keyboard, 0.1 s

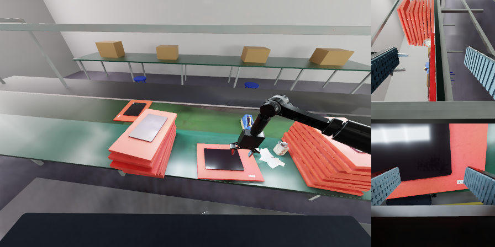R 328 603 419, 2 99 11, 98 0 -18, 84. L 115 750 153, 91 0 42, 0 100 0, 84. Base. Camera 761, 0 65 76, 100 0 0

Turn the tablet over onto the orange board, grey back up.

B 5 2 0.1
